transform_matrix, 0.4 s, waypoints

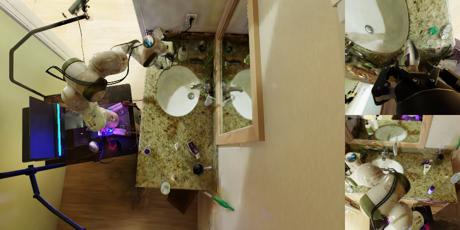R 533 364 153, 34 24 -91, -57 82 0, 88. Camera 452 -299 1311, 3 19 -98, 99 -16 0
matrix: -0.749 -0.567 0.343 0.533 -0.515 0.824 0.237 0.364 -0.418 0.001 -0.909 0.153; gripper: 0.088

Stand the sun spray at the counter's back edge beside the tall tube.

matrix: -0.748 -0.566 0.346 0.537 -0.514 0.824 0.238 0.367 -0.420 0.000 -0.908 0.144
